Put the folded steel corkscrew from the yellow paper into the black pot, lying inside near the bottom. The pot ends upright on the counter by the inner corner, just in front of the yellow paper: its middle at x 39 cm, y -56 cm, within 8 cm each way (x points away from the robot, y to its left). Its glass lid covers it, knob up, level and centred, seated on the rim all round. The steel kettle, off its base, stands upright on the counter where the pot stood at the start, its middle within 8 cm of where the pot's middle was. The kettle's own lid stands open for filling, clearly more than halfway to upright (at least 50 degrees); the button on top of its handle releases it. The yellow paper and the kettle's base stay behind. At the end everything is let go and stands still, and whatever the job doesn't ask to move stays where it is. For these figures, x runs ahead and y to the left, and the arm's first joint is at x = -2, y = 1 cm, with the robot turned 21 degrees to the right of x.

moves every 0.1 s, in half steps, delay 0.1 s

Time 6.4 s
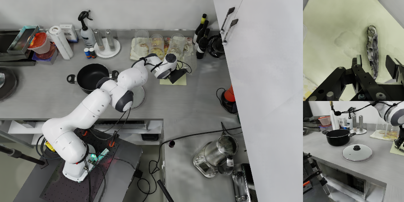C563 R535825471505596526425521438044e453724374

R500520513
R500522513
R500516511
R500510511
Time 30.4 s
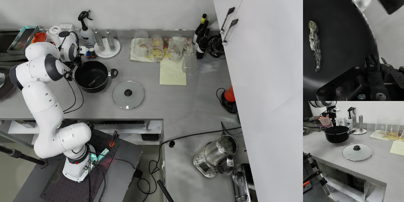C563 R368805474499600500421499561006e377676374

R502492505
R501500504
R499504504
R499506504
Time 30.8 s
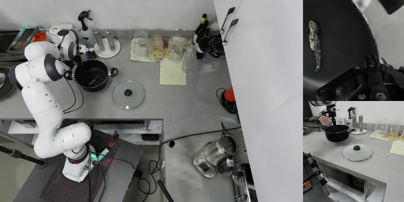C563 R368802474500600500421500562006e377675374

R499506504
R499506504
R499506504
R499506504
R499506504
R499506504
R498504506
R498502506
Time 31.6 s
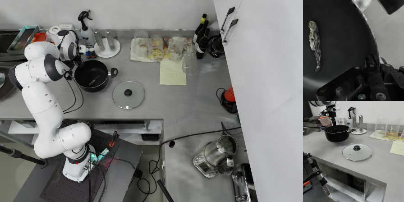C563 R368803474500600500421500562006e377675374

R499500504
hold
hold
hold
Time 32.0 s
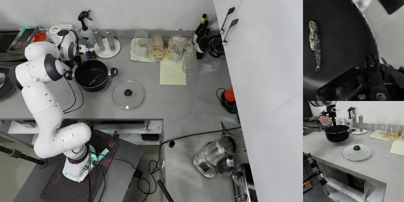C563 R368803475500600500421500562006e377675374

hold
R534472487
R570444476
R595432465
R604428452
R601432442499494504494
